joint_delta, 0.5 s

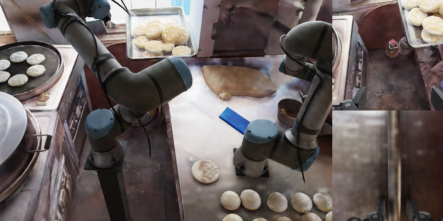R joints -117 -103 -125 -41 87 -33, 340 -655 18, 0 -5 -100, 10 -99 5, 33. L joints -45 -54 -109 -84 72 40, 380 381 427, 49 1 -87, 1 -100 -1, 87. Camera -788 1 1102, 70 5 -71, 7 -100 0

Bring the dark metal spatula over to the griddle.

R501494497509500501501
